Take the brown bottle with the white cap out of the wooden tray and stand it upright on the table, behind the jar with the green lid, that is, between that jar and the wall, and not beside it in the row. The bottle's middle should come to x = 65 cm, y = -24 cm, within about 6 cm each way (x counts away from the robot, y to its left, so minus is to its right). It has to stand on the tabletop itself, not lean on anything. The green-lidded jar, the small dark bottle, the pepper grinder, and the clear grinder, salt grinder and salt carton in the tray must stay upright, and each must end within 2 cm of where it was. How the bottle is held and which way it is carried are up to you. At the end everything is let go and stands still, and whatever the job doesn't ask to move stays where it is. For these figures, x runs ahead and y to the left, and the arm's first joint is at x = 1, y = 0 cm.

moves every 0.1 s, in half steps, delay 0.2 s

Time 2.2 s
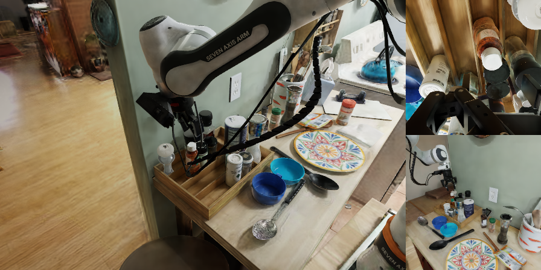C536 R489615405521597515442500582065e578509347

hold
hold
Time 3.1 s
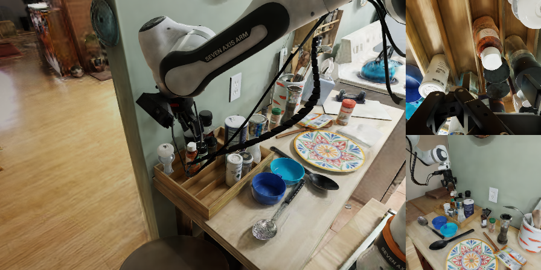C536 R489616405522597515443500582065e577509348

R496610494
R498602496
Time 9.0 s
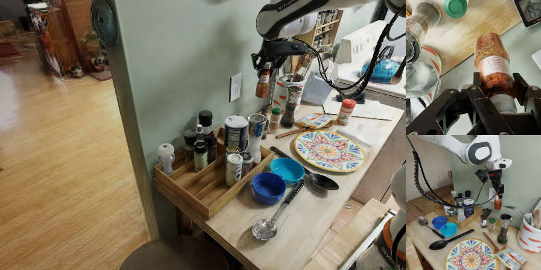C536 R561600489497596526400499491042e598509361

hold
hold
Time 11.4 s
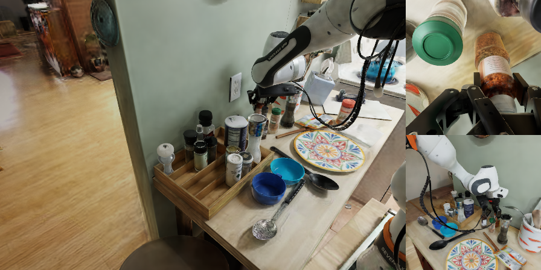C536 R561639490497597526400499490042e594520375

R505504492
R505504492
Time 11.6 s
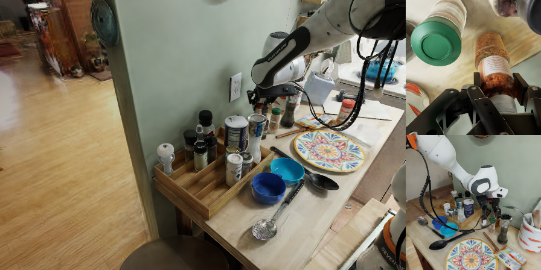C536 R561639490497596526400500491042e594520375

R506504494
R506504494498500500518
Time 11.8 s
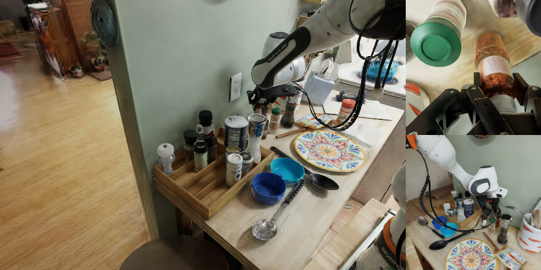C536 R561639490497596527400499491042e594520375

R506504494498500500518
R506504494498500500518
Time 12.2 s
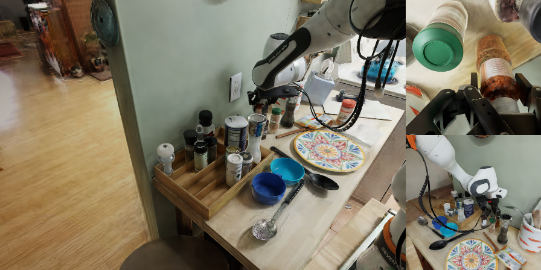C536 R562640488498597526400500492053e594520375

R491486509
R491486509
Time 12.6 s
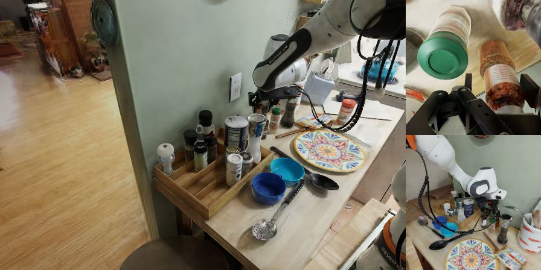C536 R562640488498597526400500492060e594519374

R494498502
hold
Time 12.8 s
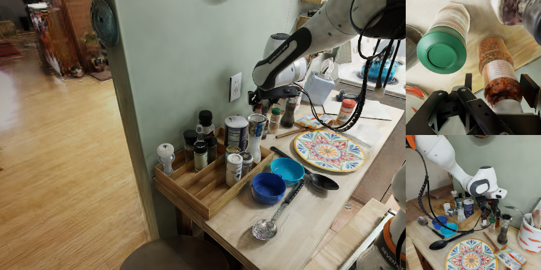C536 R562639489498596526400500491060e594519374

hold
R502488500
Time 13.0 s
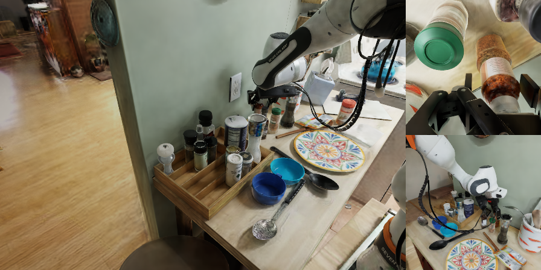C536 R561639489497596526400500491060e594519374

R502470502
R500438500
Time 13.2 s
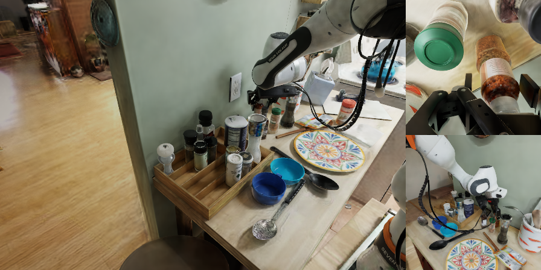C536 R561639488497597526400500490060e594519374

R500412496
R499388484
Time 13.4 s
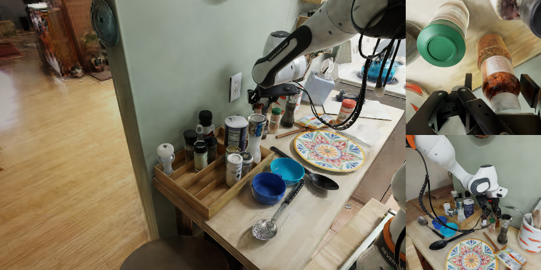C536 R562637489498597526400500490060e594519374

R500374472
R501386464
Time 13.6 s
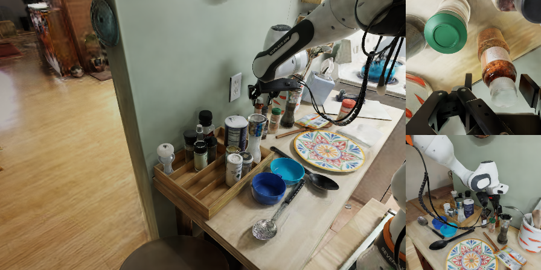C536 R562631490498597526400500490060e595517372

R503402458
R503444464
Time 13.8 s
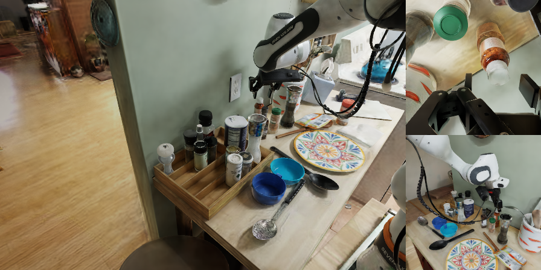C536 R562622489498597526400501490060e596513368

R502478470
R502502478
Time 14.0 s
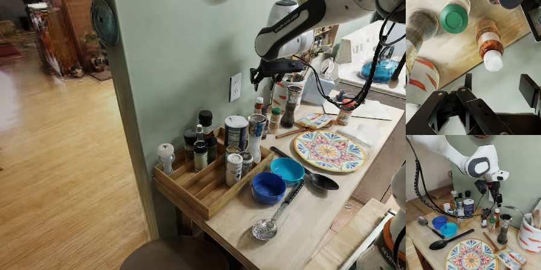C536 R562612487498596526400501490060e597510363

R501512484
R501512488
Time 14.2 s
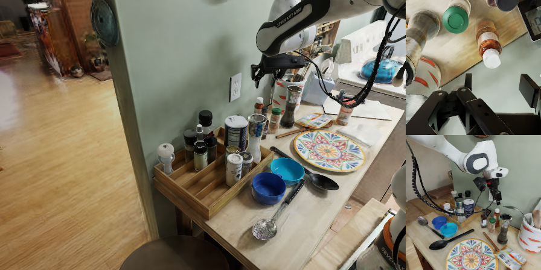C536 R562610486498596526400501490060e597509361

R499508490
R499504492
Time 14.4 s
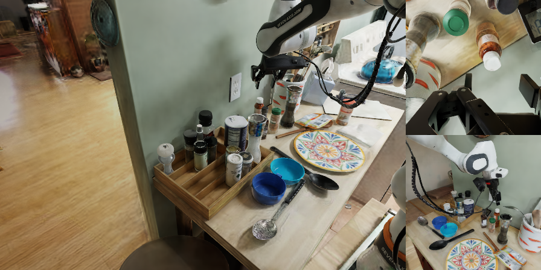C536 R562611485498597526400501490060e597509361

hold
hold
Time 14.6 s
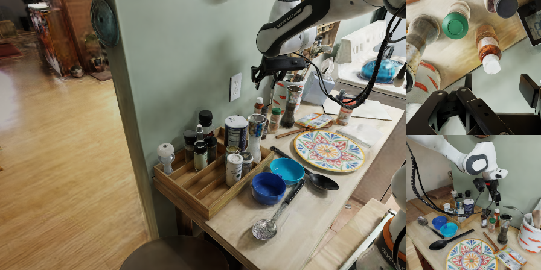C536 R562612484498597525400500490060e597509361

R500496502
hold
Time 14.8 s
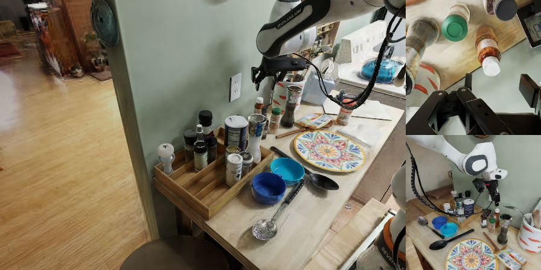C536 R562612484497597525400500491060e597509361

hold
hold
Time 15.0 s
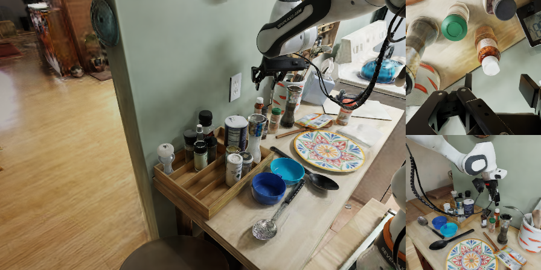C536 R562612484497597525400500491060e598509361

hold
hold
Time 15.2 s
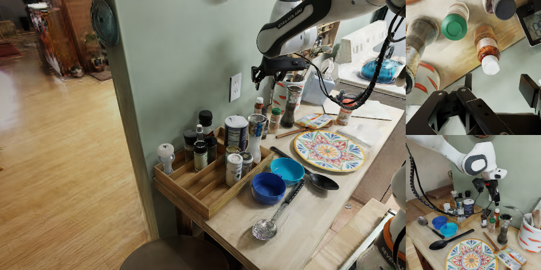C536 R562612484497597525400499491060e598509360

hold
hold
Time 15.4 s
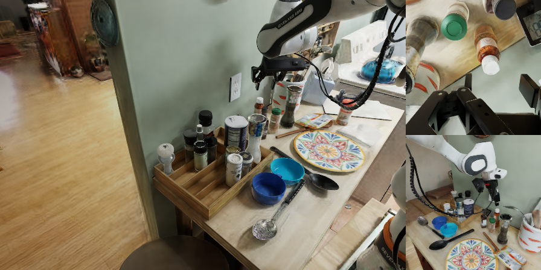C536 R562612484497597526400499491060e598509360

hold
hold
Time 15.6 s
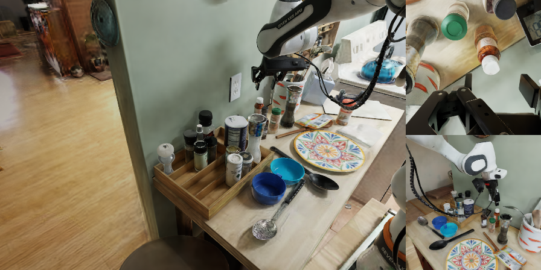C536 R562612484497597526400499491060e598509360

hold
hold
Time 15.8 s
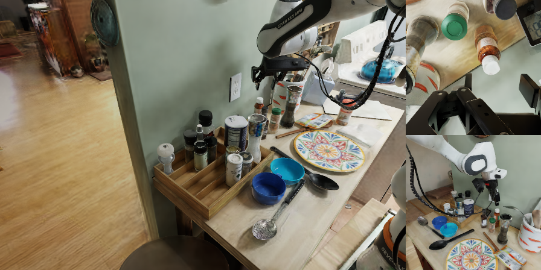C536 R562612484497597526400499491060e598509360

hold
hold
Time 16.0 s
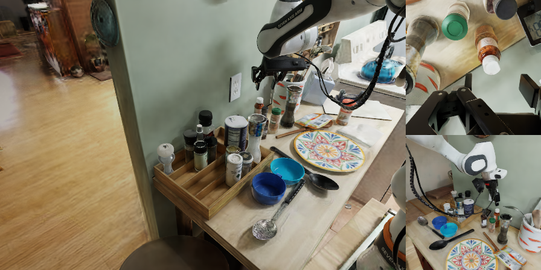C536 R562612484497597526400499491060e598509360

hold
hold
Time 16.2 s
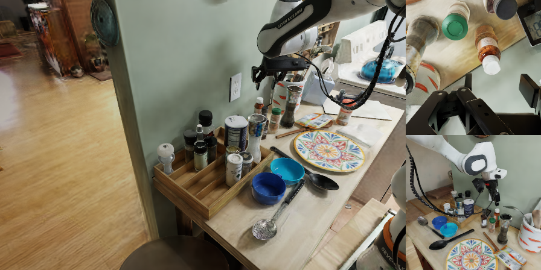C536 R562612484497597526400499491060e598509360

done
